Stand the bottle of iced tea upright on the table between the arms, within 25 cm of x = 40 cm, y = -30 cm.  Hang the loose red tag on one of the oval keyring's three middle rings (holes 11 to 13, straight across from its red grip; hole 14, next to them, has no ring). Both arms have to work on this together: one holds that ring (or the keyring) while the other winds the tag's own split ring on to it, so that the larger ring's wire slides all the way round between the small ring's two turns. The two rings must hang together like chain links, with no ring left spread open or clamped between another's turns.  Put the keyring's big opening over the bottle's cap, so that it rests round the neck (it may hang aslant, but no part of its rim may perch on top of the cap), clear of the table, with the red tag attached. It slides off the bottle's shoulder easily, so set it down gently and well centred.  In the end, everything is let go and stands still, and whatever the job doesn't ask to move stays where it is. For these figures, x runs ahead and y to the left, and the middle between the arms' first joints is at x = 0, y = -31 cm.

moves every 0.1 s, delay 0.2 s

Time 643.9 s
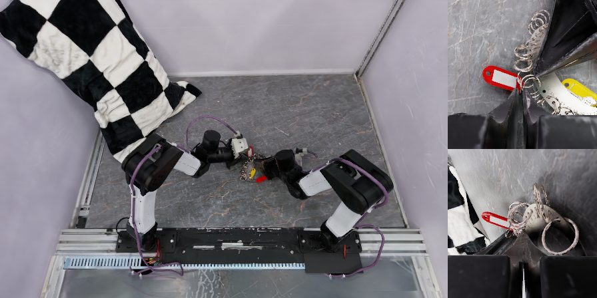C561 R522737369464557574524582448000 L514735371590535526524511403004

R503511493496499497500 L502500501
R503510493496499497500 L502500501
R503511493495499497500 L502500501
R503511493495499497500
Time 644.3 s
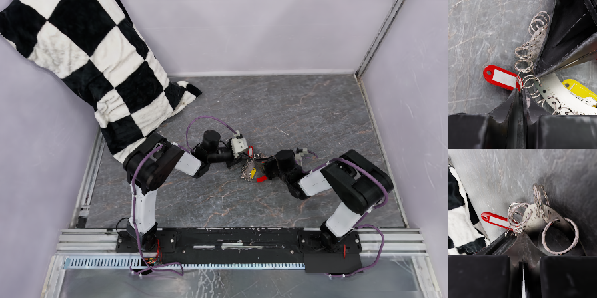C561 R522737369464557574524582448000 L514735371591534526524510403004

R502511492496499497500
R502510492496499497500
R502510492496499497500
R502510492496499497500
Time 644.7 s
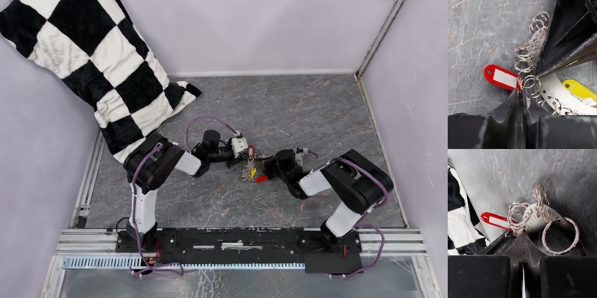C561 R522737369465557574523582448000 L515735372591533525523510403004

R502511492495499497500
R501511492495498497500
R501510492495498497500
R501510492495498497500 L499501500499499500514
R501510492495498497500 L499501500499499500505
R501511492495498497500
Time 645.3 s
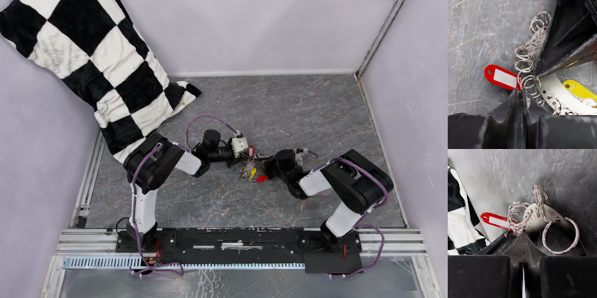C561 R523737369465557574523582448000 L515734372591534525524510403004

R501510492495498497500 L496508494497500502500
R501510492495498497500 L495511492497500503500
R501510492495498497500 L496510493497500503500
R501511492495498497500 L496510493497500503500
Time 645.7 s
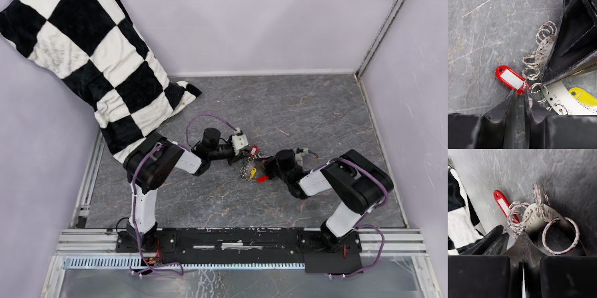C561 R523737369465557574523582448000 L516732374591531527525512404007

R501510492495498497500 L496510493497500502500
R501510492495498497500 L496508495497500502500
R501510492495498497500 L497506497
R501511492495498497500 L499503499
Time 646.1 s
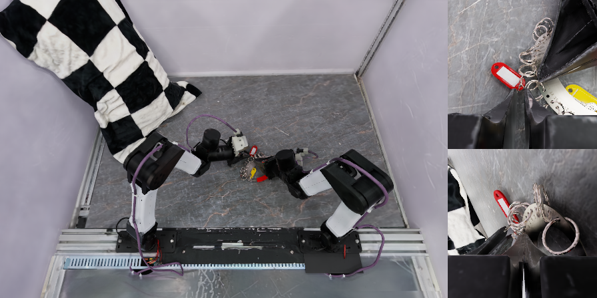C561 R523737369465557574523582448000 L515733372591532526524511404007

R501510492495498497500 L499502499
R501510492495498497500 L499502499
R501511492495498497500
R501510492495498497500
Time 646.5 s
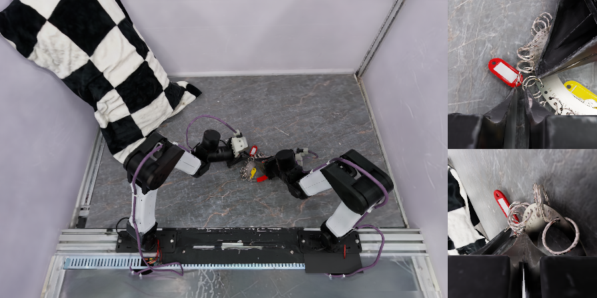C561 R523737369465557574523582448000 L515734372591533526524510404007

R501510492495498497500
R501510492495498497500
R501510492495498497500
R501510492495498497500
R501510492495498497500
R501510492495498497500 L500499500500501502500
R501510492495498497500 L500498500499502504500
R501510492495498497500 L501496501499504510500
R501510492495498497500 L503491502499506514500
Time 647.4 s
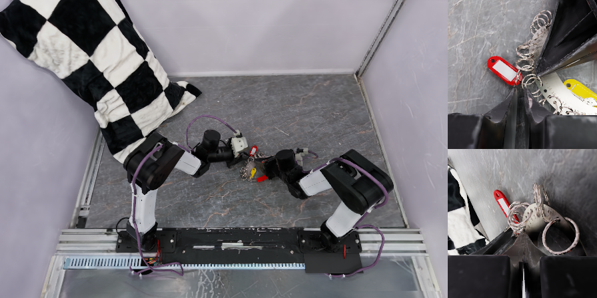C561 R523737369465557574523582448000 L514735372590535526524509403007

R501511492495498497500 L503490502499507518500
R501511492495498497500 L504489502500507521500
R501510492495498497500 L503491502501507523500
R501510492495498497500 L502495502501507525500
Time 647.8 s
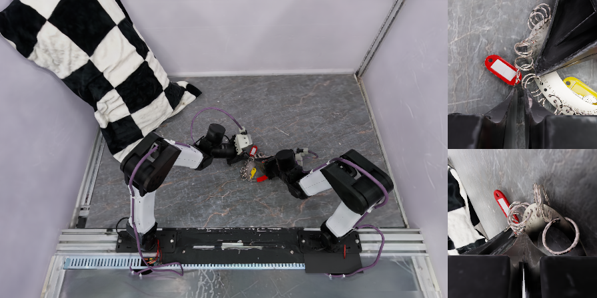C561 R523737369465557574523582448000 L515735372587546520519507402007

R501510491495498497500 L499497501501506526500
R501510492495498497500 L497500502500506526500
R501510492495498497500 L494506502500505528500
R501510492495498497500 L492514501499504529500
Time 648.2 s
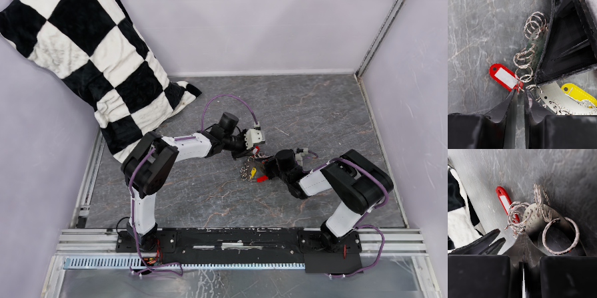C561 R523737369465557574523582448000 L519730373578561514510509401007

R501510492495498497500 L490519498499503531500
R501511492495498497500 L489518497499502531500
R501510492495498497500 L489514499500502531500
R501511492495498497500 L488511500501502530500
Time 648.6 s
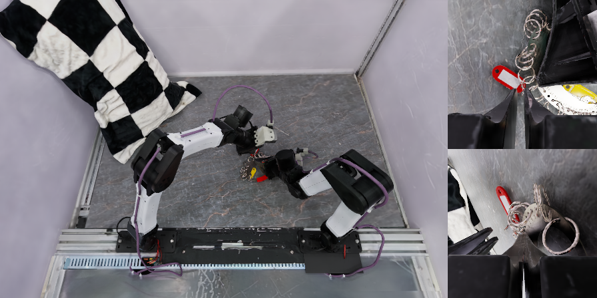C561 R523737369465557574523582448000 L520730374563577509504509400007

R501510492495498497500 L487510501502502529500
R501510492495498497500 L486510500502501529500
R501510492495498497500 L485509500501501525500
R501510492495498497500 L486508500501501521500
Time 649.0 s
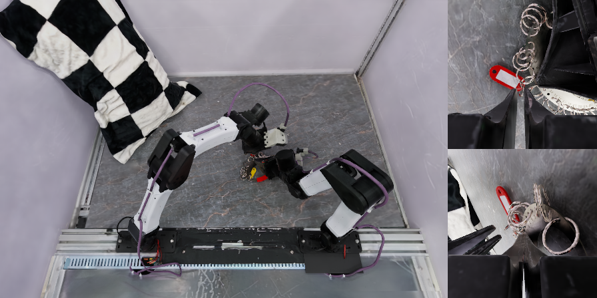C561 R523737369465557574523582448000 L521731374544589508500509400007

R501510492495498497500 L484506500501501515500
R501510492495498497500 L486504501502501511500
R501510492495498497500 L490503502502502507500
R501510492495498497500 L494502503502502505500
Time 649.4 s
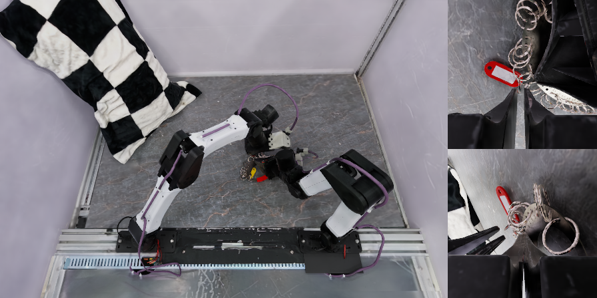C561 R523737369465557574523582448000 L520732373530595507499508400007

R501510492495498497500 L496502504503502504500
R501511492495498497500 L497501504502502503500
R501511492495498497500 L499502503502501502500
R501511491495498497500
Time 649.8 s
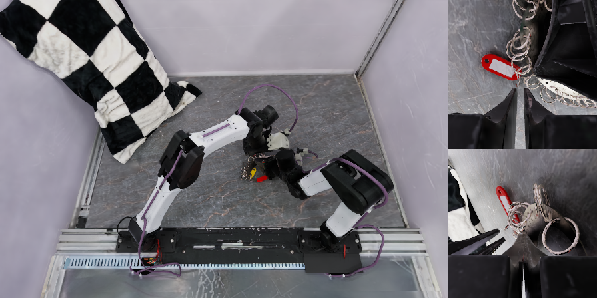C561 R523737369465557574523582448000 L518733373527596508498509400007

R501510492495498497500
R501510492495498497500
R501510492495498497500
R501510492495498497500
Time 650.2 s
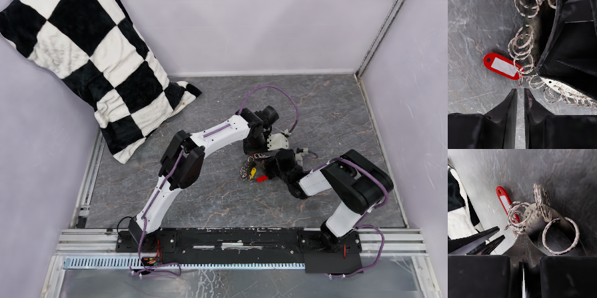C561 R523737369465557574523582448000 L518733373525596509496510401007

R501510492495498497500
R501510492495498497500 L502501501501500500500
R501510492495498497500 L503504501503500500500
R501510492495498497500 L505505501504500499500
R501510492495498497500 L506507501505500499500
R501511492495498497500 L504507501504500499500
R501510492495498497500 L501505501503499499500
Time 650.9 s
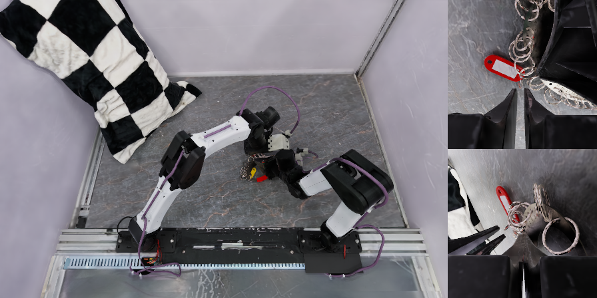C561 R523737369465557574523582448000 L518733373525596510496512401007

R501510492495498497500 L501502502
R501511492495498497500 L500501502
R501510492495498497500
R501511492495498497500
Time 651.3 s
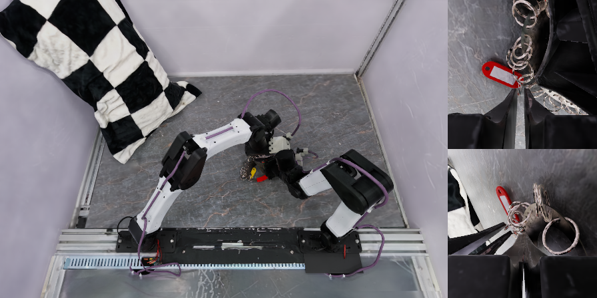C561 R523737369465557574523582448000 L519735373525596512495514401007

R501510492495498497500
R501510492495498497500 L500497501
R501511491495498497500 L500496500
R501511492495498497500 L500495499
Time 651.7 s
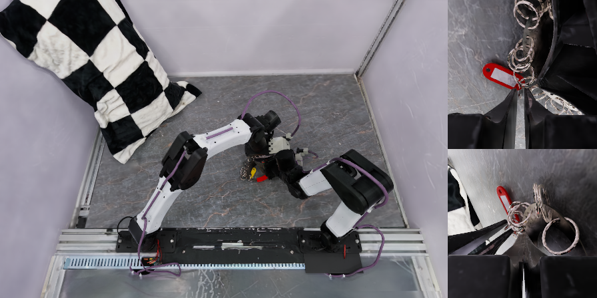C561 R523737369465557574523582448000 L519736374525596513495515401007

R501510492495498497500 L499495499
R501510492495498497500 L499495499
R501511492495498497500 L499495499
R501511492495498497500 L499494499
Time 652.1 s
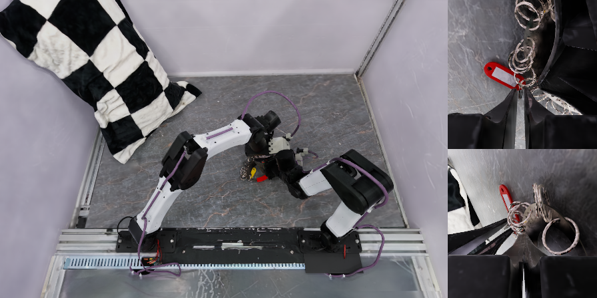C561 R523737369465557574523582448000 L519737374525596514496515401007

R501510492495498497500 L498494498
R501510492495498497500 L498494498
R501510492495498497500 L498496498
R501511492495498497500 L499499499
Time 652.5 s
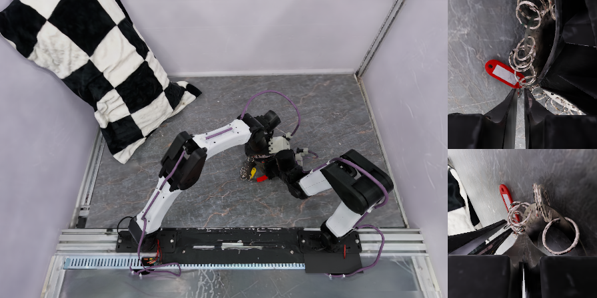C561 R523737369465557574523582448000 L519735374525596514497515401007

R501510492496498497500 L499501499
R501510492495498497500 L499502499
R501510492495498497500 L499501499
R501511492495498497500
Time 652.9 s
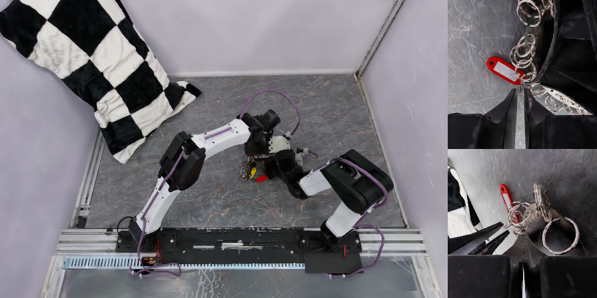C561 R523737369465557574523582448000 L519734374526596514497516401007

R501510492495498497500
R501510492495498497500
R501510492496498497500
R501510492495498497500
